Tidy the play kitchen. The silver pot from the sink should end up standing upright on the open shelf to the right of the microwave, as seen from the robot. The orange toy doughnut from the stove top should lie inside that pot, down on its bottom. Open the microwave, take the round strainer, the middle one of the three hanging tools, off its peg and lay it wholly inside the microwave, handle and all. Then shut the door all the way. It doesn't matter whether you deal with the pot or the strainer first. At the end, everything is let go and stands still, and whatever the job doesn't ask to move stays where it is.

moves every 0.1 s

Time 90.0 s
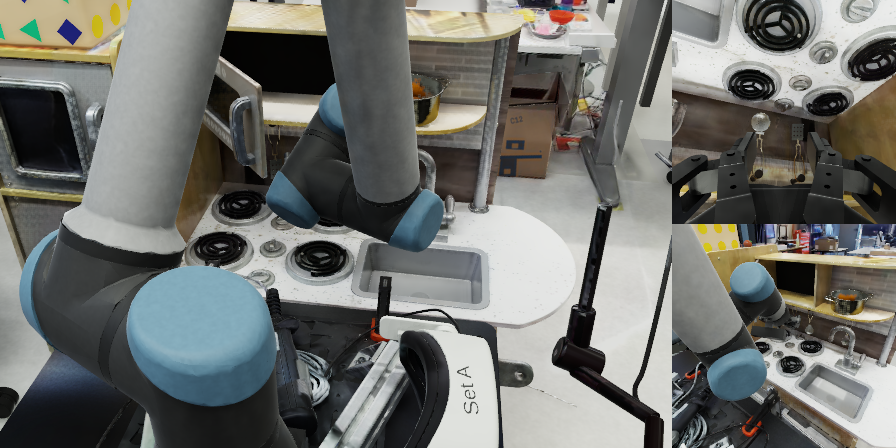C535 R489646492483571569403500476042

R508510521500497500500
R508510521
R508510521500497500500
R508510522
R508510522500497500500
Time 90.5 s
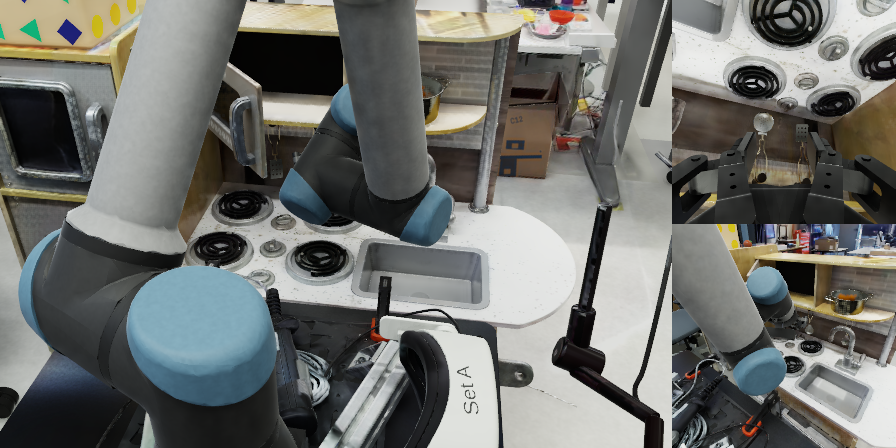C535 R491649498482571568403500474042

R507510521
R507510521500497500500
R507510521
R507510521500497501500
R508510521
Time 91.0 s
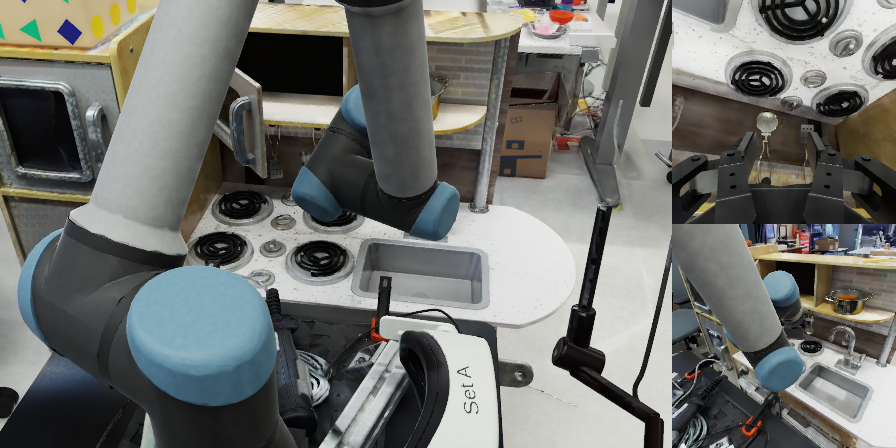C535 R493652505480571568404500471042

R508510521500497501500
R508510521
R507510521500497500500
R507510521
R506510522501498500500
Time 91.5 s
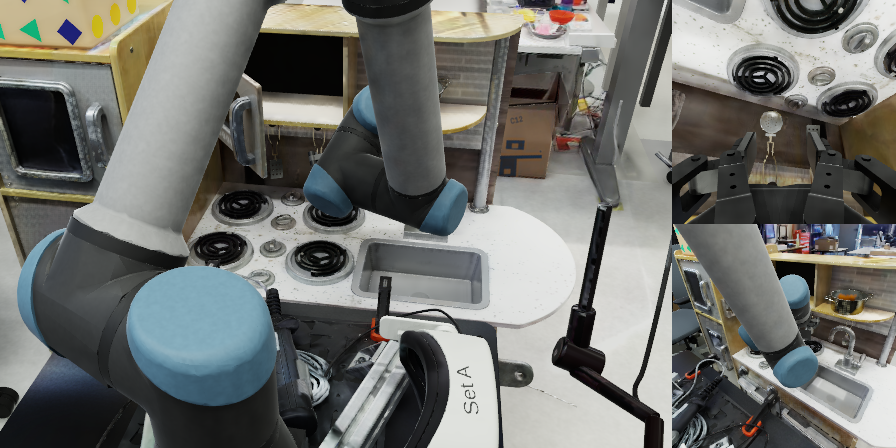C535 R496655511478571567405500469042

R504510522503499500500
R503510523504499501500
R502510523504500501500
R502509523504500501500
R502509523504500501500
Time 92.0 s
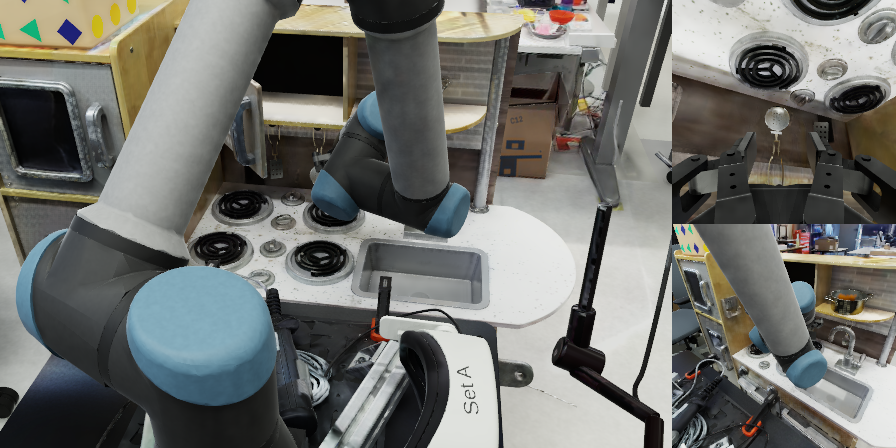C535 R497658518477568569405500468042

R502509523505500501500
R502509522505500501500
R500508522506501502500
R498508522508503502500
R495507523509504503500
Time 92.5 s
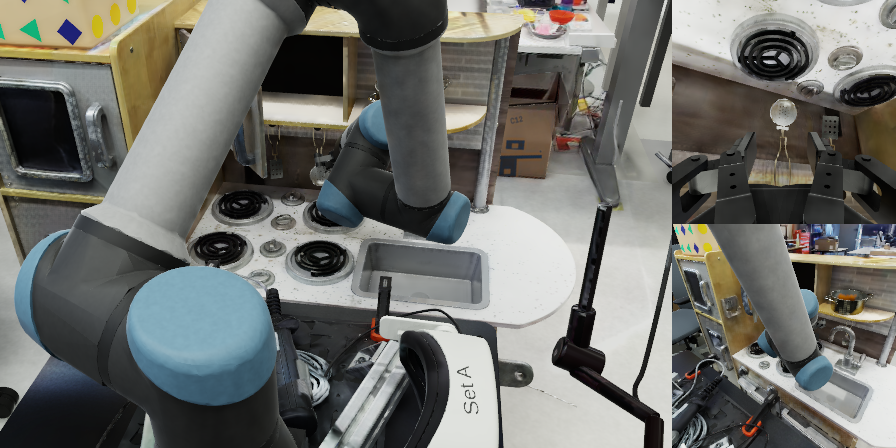C535 R497660524476564573405501469042

R494507523510504503500
R493507523510504503500
R494506521510504503500
R493506520510504503500
R493506520510505503500
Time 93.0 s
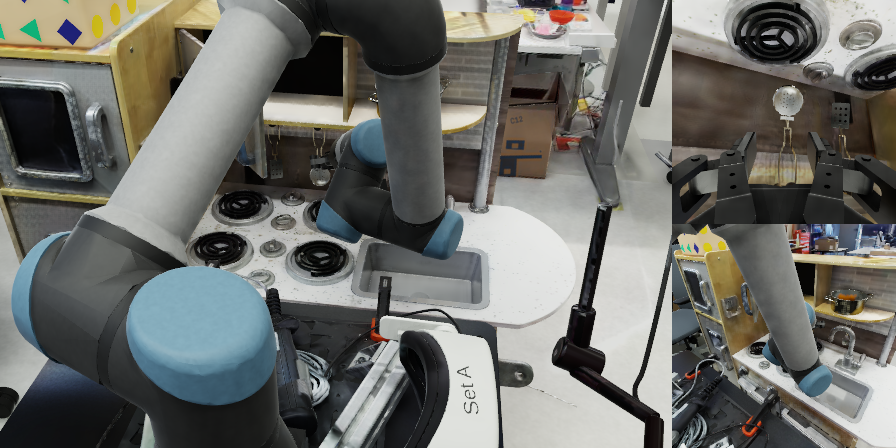C535 R495662531478555581404501473042

R492506519510505503500
R492506519510505503500
R493505517509504502500
R494505516509504502500
R495504513507503502500
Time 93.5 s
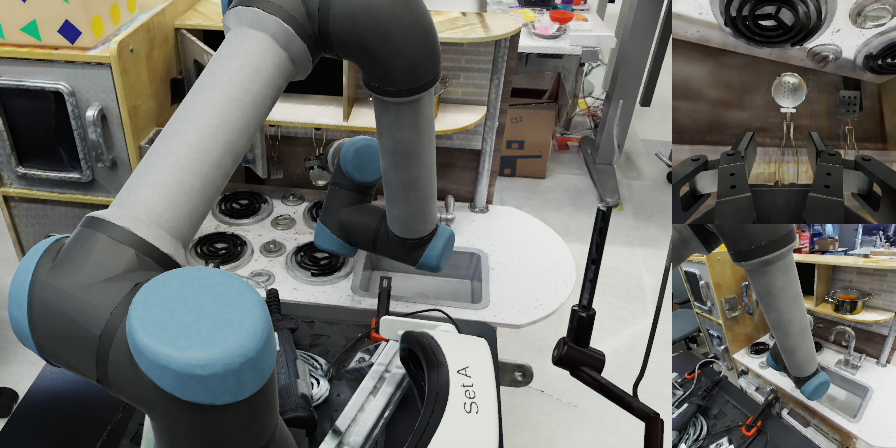C535 R493664536480546587403501477042

R495503512507503502500
R496503511506503502500
R496503510505503502500
R496503510505503501500
R497503509505502501500
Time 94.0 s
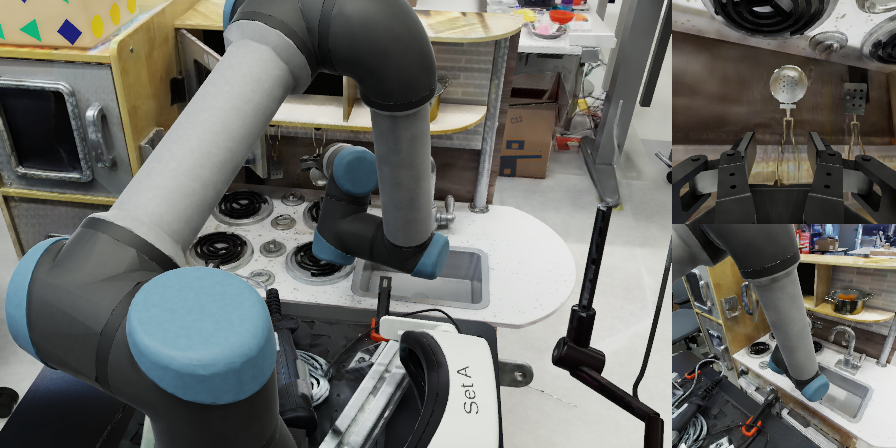C535 R491665540482540590402501480042

R497503508504502501500
R497502507504502501500
R498502507503502501500
R498502506503502501500
R498502506503501501500
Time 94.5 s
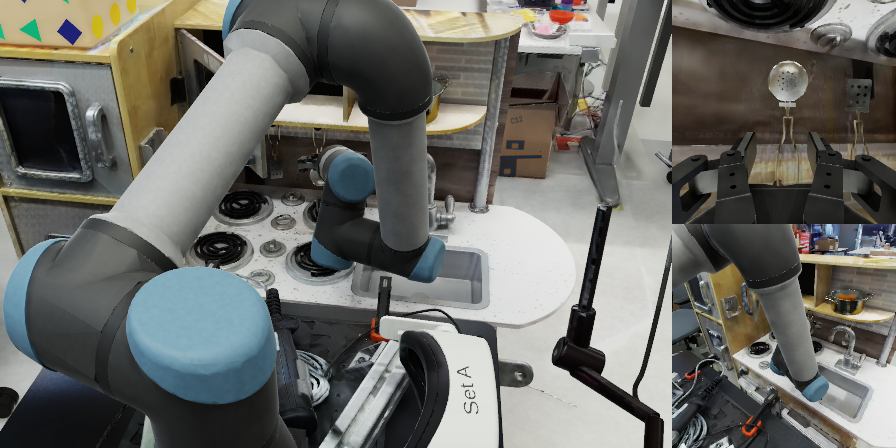C535 R490666542483536592402501482042

R498502505503501501500
R499501505
R499501504
R499501504502501501500
R499501504
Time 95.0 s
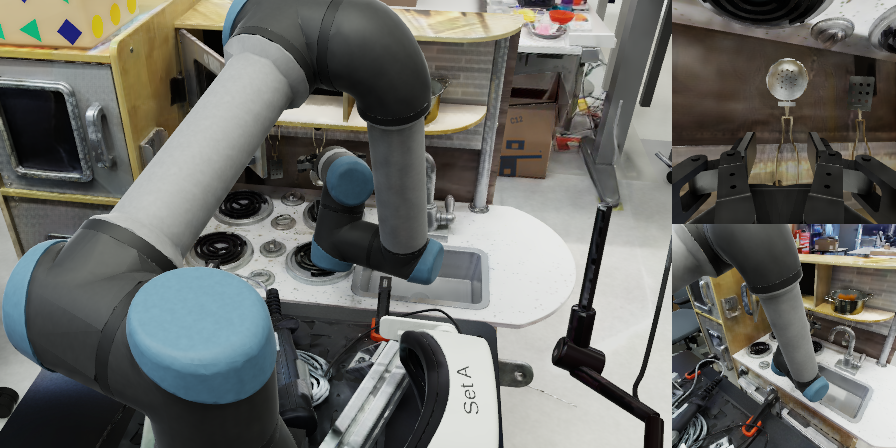C535 R490666543484534593402500482042

R499501504502502501500
R499501504
R499501504502502501500
R499502504
R499502504502501501500
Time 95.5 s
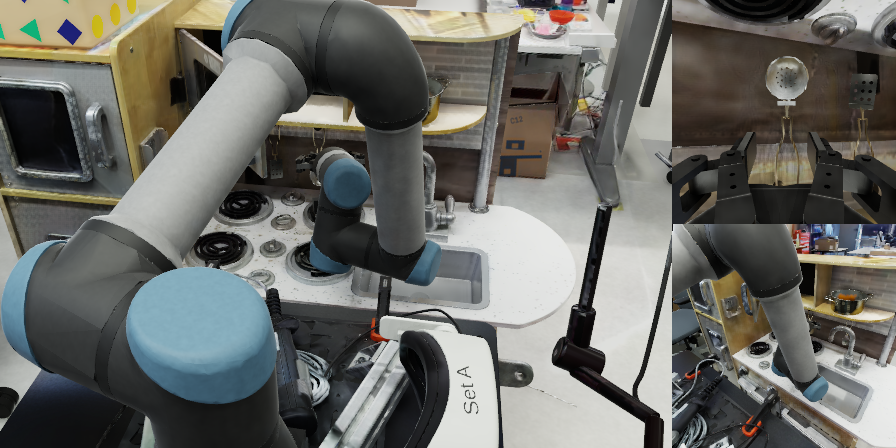C535 R490666544485532593401500484042

R499501503
R499501502
hold
hold
hold
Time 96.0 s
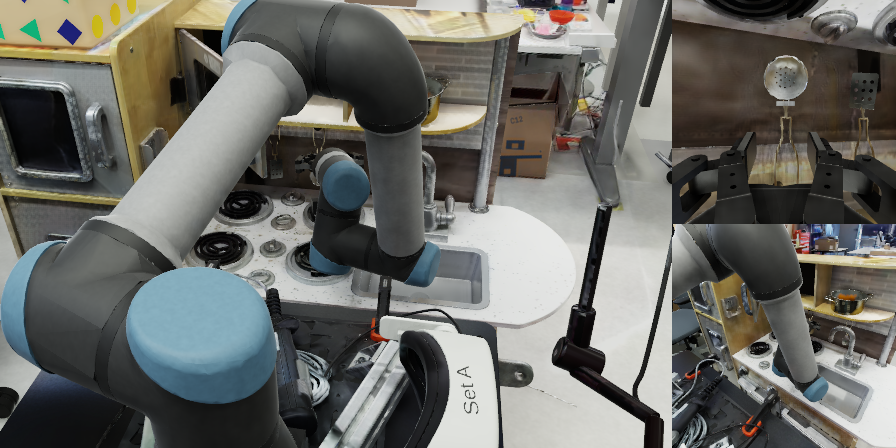C535 R489666545485531594401499484042

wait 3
R499502504500500500490
R498504507500500500490
R497506510500500500490
R496507511
R496508511
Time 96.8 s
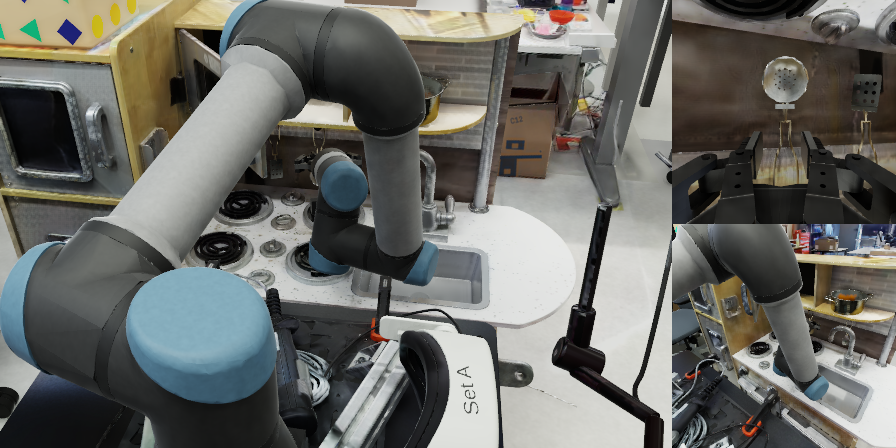C535 R489668547485531594401499484032

R496507511
R497507510
R497506509
R497506508
R498505507
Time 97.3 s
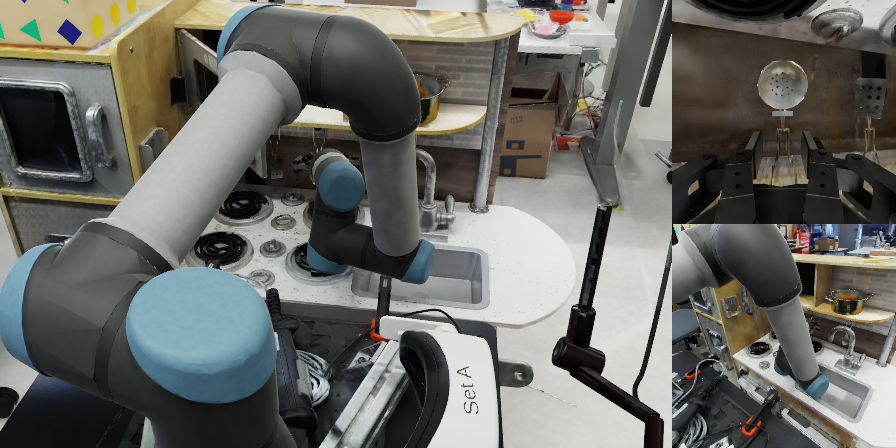C535 R488669550485531594401499484032

R498504507
R499503506
R499503506
R499502506
R499502505
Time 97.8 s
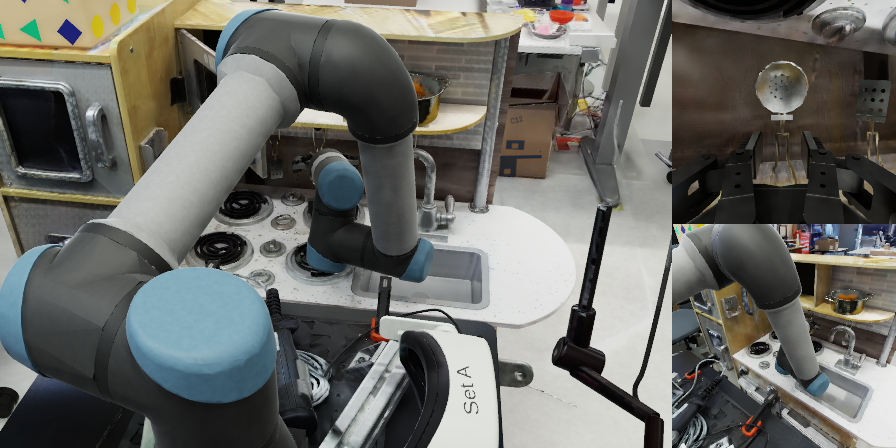C535 R487670552485531594401499484032

R499502505
R499502504
R499502504
R500502503
R500502503
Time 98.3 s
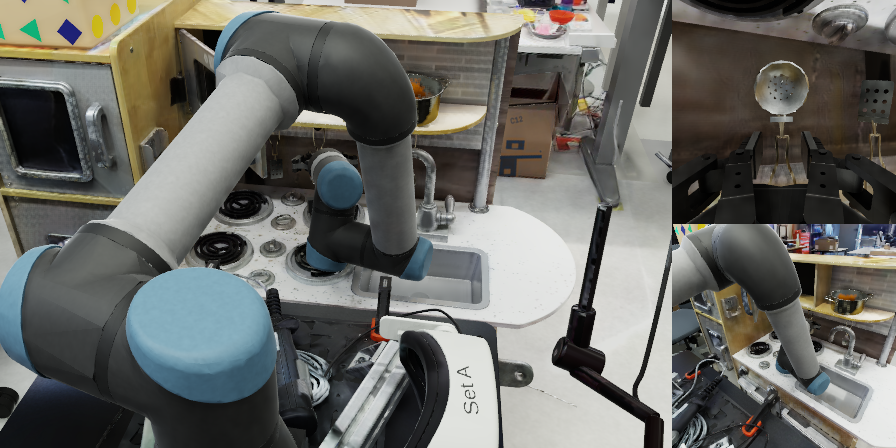C535 R487671553485531594401499484032

R500502503
R499502504
R499501504
R499501504
R499501503
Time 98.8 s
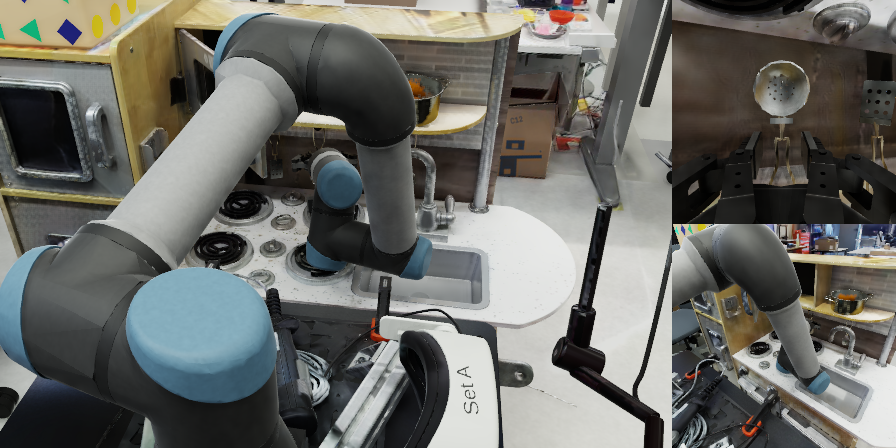C535 R487671554485531594401499484032

R500501503
R500501502
R500501501500500500468
R500501501500500500468
R500501500500500500468
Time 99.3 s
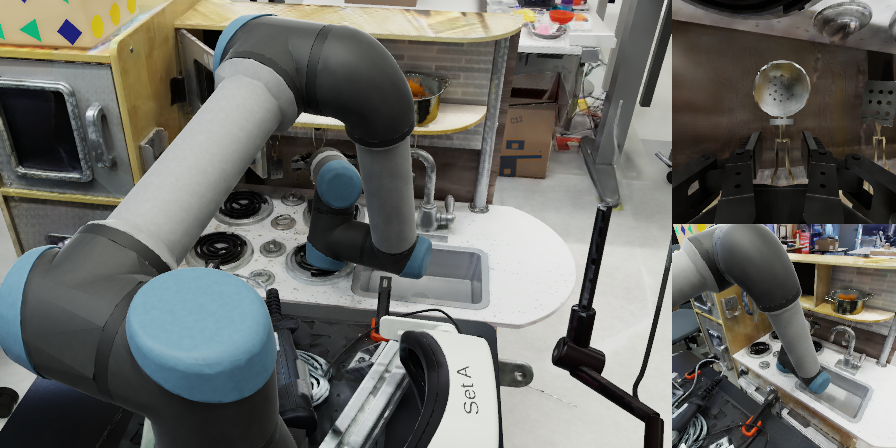C535 R487671555485531594401499484025

hold
R500500500500500500482
R500500500500500500488
R500500500500500500488
R500500500500500500488
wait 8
R500495500
R500489500
R500485500
R500481500
